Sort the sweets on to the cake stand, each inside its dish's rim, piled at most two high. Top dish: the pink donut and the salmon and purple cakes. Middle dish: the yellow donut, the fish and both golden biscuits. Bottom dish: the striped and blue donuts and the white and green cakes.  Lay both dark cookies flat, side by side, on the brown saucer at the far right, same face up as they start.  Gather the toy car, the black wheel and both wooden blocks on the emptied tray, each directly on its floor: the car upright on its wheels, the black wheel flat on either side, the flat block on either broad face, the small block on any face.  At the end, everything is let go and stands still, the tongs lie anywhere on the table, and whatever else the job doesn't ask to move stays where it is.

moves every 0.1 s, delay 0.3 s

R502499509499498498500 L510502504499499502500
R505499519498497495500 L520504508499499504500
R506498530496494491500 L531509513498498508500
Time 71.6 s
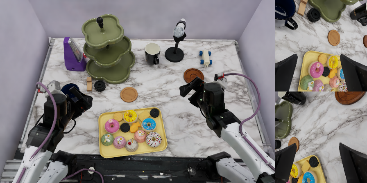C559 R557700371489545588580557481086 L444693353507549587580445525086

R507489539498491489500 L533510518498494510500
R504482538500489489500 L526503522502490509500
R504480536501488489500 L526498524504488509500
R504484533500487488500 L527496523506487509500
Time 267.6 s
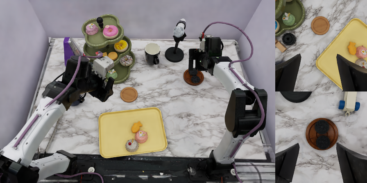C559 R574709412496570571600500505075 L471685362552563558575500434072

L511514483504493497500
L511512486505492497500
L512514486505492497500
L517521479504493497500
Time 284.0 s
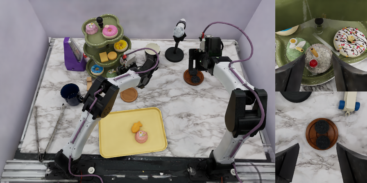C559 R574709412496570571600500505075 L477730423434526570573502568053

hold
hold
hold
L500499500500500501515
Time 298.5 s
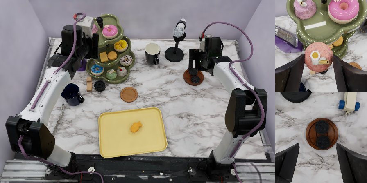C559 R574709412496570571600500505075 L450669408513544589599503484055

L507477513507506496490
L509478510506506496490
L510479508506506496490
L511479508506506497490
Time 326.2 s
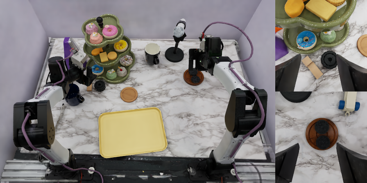C559 R574709412496570571600500505075 L445709403553539575582499443071

L507532495489496506500
L504528496490496505500
L504524497492497503500
L506522497492498503500
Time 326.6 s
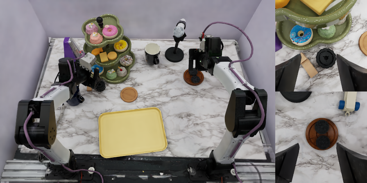C559 R574709412496570571600500505075 L448716402546549574585502447071

L508522496493499502500
L508521497493499502500
L508520497493499502500
L508519497493499502500
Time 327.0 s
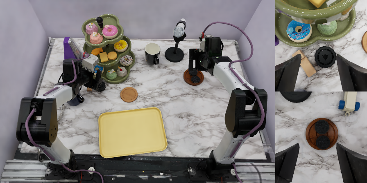C559 R574709412496570571600500505075 L449720402541554573586502450071

L507516497494499501500
L505513498495500501500
L504511498496500501500
L504511498496500501500
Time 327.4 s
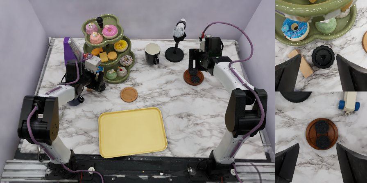C559 R574709412496570571600500505075 L450723401540556573587502450071

L504510498496500501500
L504510498496501500500
L504509498497501500500
L502505499
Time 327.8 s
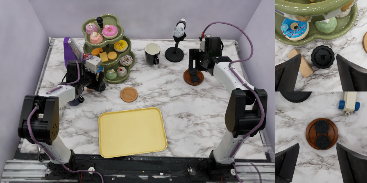C559 R574709412496570571600500505075 L450723401539557573587502451071

hold
L501498501
L501497501
L501497501
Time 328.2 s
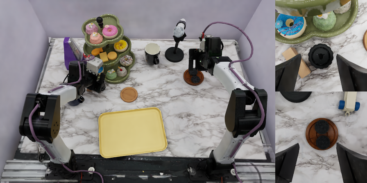C559 R574709412496570571600500505075 L451726400539559570587501451071

L501497501
L500497501
L500497502
L500497501
L500497501
L500498502
L502503501
L503508501
L503511501501501499500
L503512502
L502512500
L501512499
L501513498
L501516497
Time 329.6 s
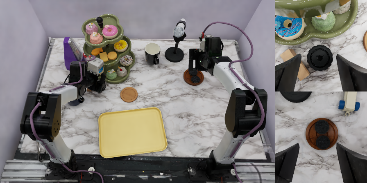C559 R574709412496570571600500505075 L452728401540559570587501450071

L501518495
L501517495
L501513496
L501510496
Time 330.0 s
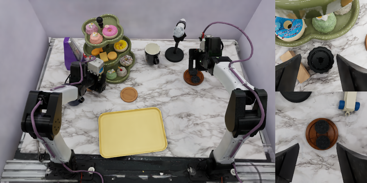C559 R574709412496570571600500505075 L452729402540558571587501450071

L501509496
L501509495
L501510495
L501510494
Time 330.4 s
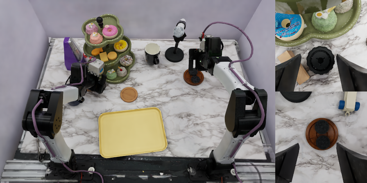C559 R574709412496570571600500505075 L452730402540558571587501450071

L501509495
L501505497
hold
hold
